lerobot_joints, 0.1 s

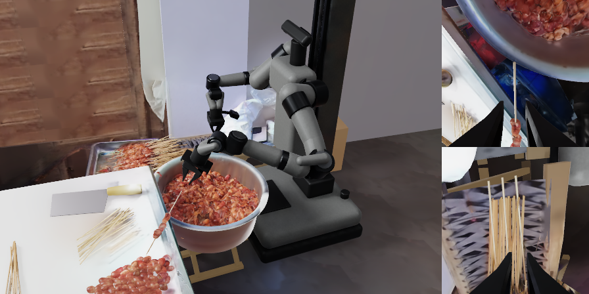R joints 49 58 52 -133 -37 -85 -77, 203 -332 356, 4 1 -100, 12 99 1, 14. L joints -9 56 4 -132 -33 -8 -85, 495 230 566, 40 -11 -91, -74 55 -39, 21. Camera 825 1505 1601, -28 -78 -56, -94 33 0
{"right_j1.pos": 48.8, "right_j2.pos": 57.7, "right_j3.pos": 52.3, "right_j4.pos": -133.3, "right_j5.pos": -37.2, "right_j6.pos": -84.5, "right_j7.pos": -76.9, "right_grip.pos": 16, "left_j1.pos": -9.2, "left_j2.pos": 56.5, "left_j3.pos": 4.0, "left_j4.pos": -131.7, "left_j5.pos": -32.6, "left_j6.pos": -8.1, "left_j7.pos": -85.3, "left_grip.pos": 23}

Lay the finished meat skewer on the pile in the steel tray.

{"right_j1.pos": 47.1, "right_j2.pos": 57.1, "right_j3.pos": 48.6, "right_j4.pos": -131.5, "right_j5.pos": -40.3, "right_j6.pos": -85.8, "right_j7.pos": -76.2, "right_grip.pos": 17, "left_j1.pos": -11.3, "left_j2.pos": 57.5, "left_j3.pos": 1.8, "left_j4.pos": -132.3, "left_j5.pos": -33.3, "left_j6.pos": -6.3, "left_j7.pos": -87.5, "left_grip.pos": 25}
